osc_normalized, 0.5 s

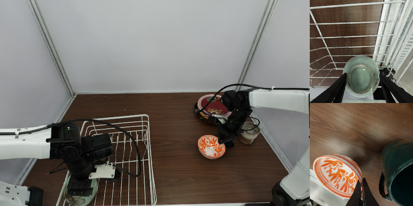R 263 -282 77, -7 25 -97, 39 -88 -26, 4. L 82 240 99, 3 7 -100, -100 -4 -4, 69. Camera -170 11 657, 77 0 -63, -1 -100 -1

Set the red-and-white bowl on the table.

[-0.003, -0.001, -0.044, 0.000, 0.000, 0.000, 1.00, -0.002, 0.000, -0.002, 0.000, 0.000, 0.000, -0.46]
